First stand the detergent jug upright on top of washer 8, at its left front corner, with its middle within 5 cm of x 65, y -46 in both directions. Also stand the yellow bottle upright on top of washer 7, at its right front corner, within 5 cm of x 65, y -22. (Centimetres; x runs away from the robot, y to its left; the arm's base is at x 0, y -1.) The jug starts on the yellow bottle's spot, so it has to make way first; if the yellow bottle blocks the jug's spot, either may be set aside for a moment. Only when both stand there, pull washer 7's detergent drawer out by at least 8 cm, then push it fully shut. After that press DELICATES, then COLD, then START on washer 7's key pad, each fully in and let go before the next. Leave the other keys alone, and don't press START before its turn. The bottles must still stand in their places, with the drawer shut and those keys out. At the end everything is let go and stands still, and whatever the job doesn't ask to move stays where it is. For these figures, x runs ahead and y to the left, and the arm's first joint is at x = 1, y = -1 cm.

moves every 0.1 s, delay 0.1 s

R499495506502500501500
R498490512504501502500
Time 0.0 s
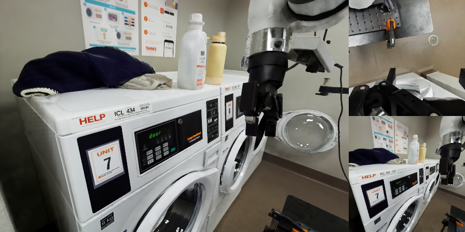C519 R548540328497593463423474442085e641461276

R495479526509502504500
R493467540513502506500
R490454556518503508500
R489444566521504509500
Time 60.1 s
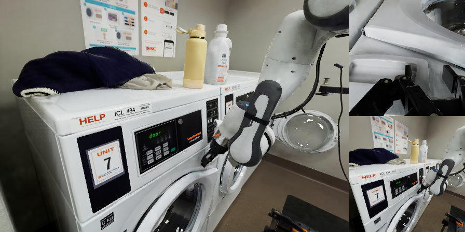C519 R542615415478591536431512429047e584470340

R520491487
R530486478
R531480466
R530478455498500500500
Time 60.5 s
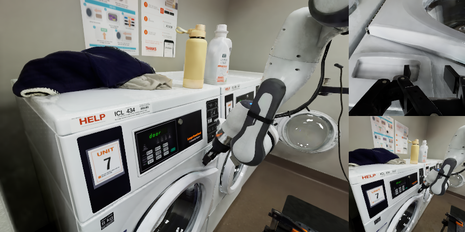C519 R544611415477589539430512430049e586467338

R513472444495499499500
R497468437493498499500
R483463432491498498460
R476459430490498498460
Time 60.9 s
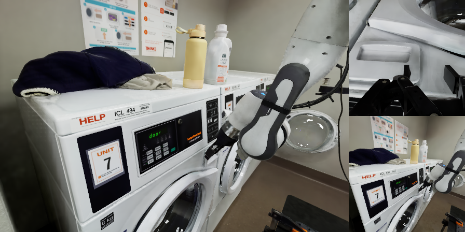C519 R542599407473588540431511429048e594460326

R473459429489498499460
R474460431490499499464
R474466434490500499474
R471472435489500499484
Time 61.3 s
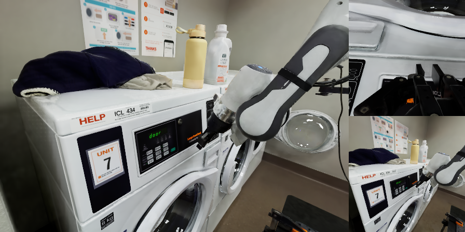C519 R527580393469589534434506425011e606453309

R468481439489500499494
R465487444490500499500
R465495452491501498500
R466501458491501498500
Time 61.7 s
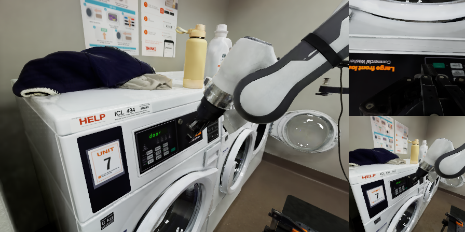C519 R513566377464589529436500423000e614452298

R475510468492501497500
R483516476492502496500
R496522485493502495500
R503526490493502495500
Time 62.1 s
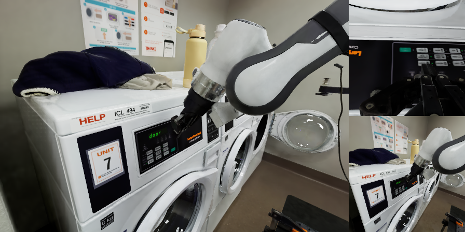C519 R502559369461588527437496422000e615452296

R508529493494502494500
R509531494494502494500
R509531494494502494500
R509531494494502494500
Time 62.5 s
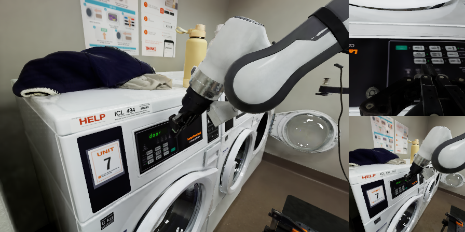C519 R502559368461588526437496422000e614452296

R507527495495502495500
R505519497496502497500
R503509498
hold
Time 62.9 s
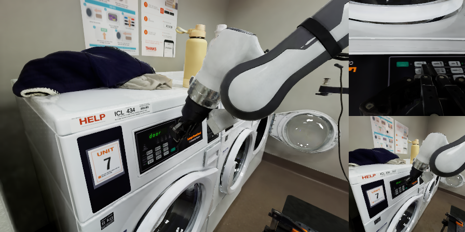C519 R503567367466591523436495424000e611452298

R500496500
R500495501
R501496501
R501496500
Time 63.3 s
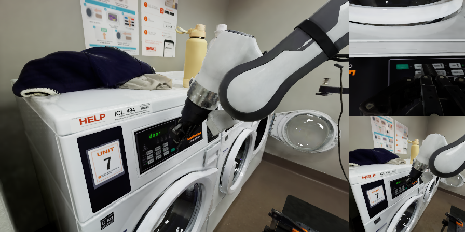C519 R503567367466592522435494424000e610452299

R502497499
R501498499
R501498499
hold
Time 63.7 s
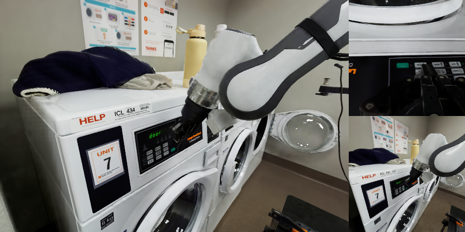C519 R503566367466591522435494424000e611452299

hold
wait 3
R499507501
R497513502
R495520503
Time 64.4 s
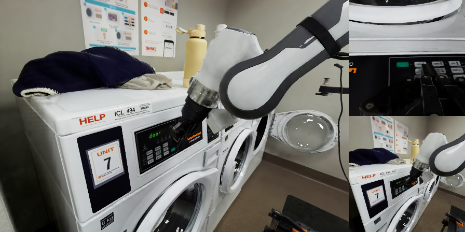C519 R503566367466591522435494424000e611452299

R492525504
R491524505
R491521506
R489515508
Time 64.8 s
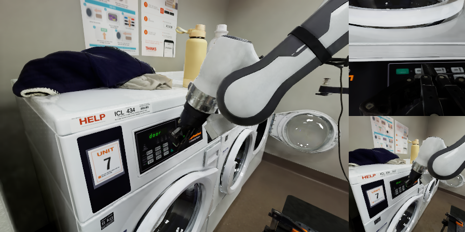C519 R503571367467592521435494424000e608452301

R488510510
R486506512
R485505513
R486505513
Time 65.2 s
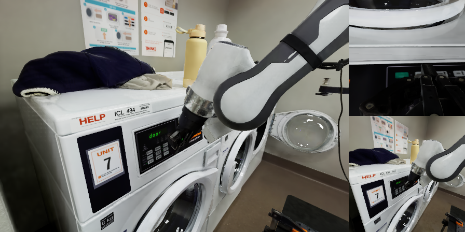C519 R502573367467592521435494424000e605453303

R486506513
R486506514
R486506515
R487506514
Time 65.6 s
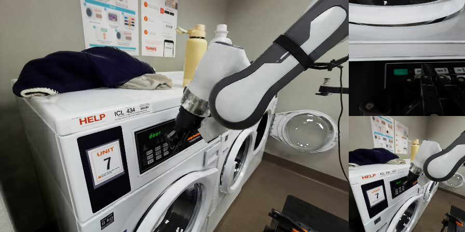C519 R500573368467592521435494424000e603453304

R489505512
R491505511
R493504510
R494504509
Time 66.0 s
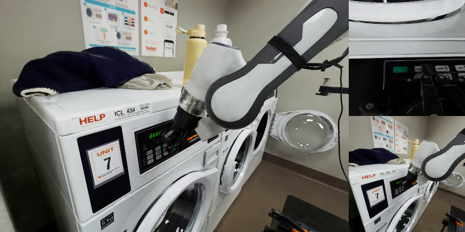C519 R498574369467592521435494424000e602453305

R494504509
R495504508
R496503506
R497502503
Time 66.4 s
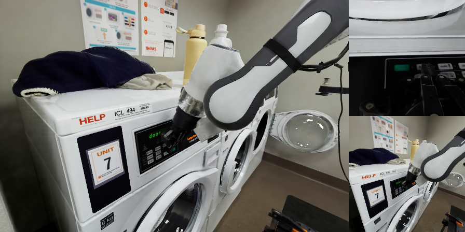C519 R498575371466592522435494424000e600453306

R497500503
R497500503
R497500503
R497500503
R497500503
R497500503
R497500503
R497500503
R497500503
R501498498
R506497494
R508499492
R511500490
R511506490
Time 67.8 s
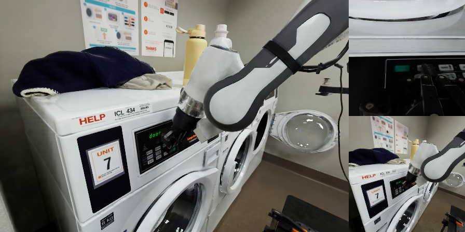C519 R498575371466592522435495424000e600454306

R511511490
R510509491
R508507492
R507503493
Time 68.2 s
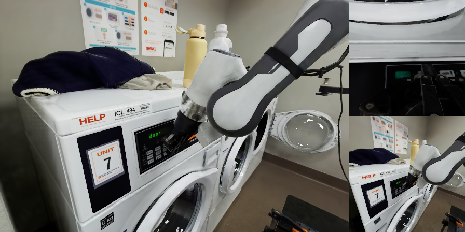C519 R499577370466591522435495424000e600454307

R507501493
R507500493
R507500493
R506499494
R505498495
